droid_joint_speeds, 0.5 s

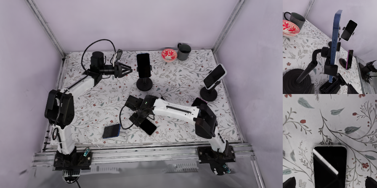R joints 65 126 108 -61 3 18, 212 21 74, 14 14 -98, 72 -69 1, 94. L joints -21 119 87 10 61 -17, 443 70 218, 11 -98 -17, -80 -19 56, 47. Camera -107 32 971, 46 -3 -89, -4 -100 1

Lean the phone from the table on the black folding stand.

[0.00, 0.00, 0.00, 0.00, 0.00, 0.00, 0.00, 0.00, 0.00, 0.00, 0.00, 0.00, 0.00, 0.50]
